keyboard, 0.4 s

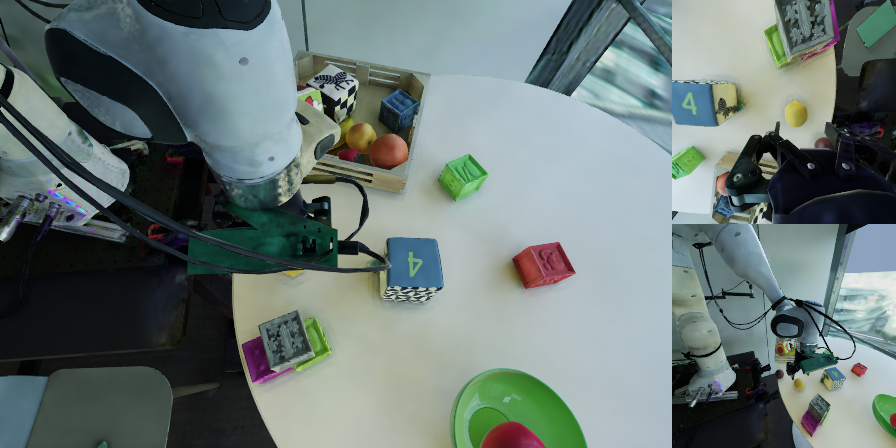R -79 440 196, -1 100 0, -100 -1 -3, 77. Camera 537, 0 89 45, 100 0 0

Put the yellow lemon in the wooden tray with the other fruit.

> d1 f49 w1
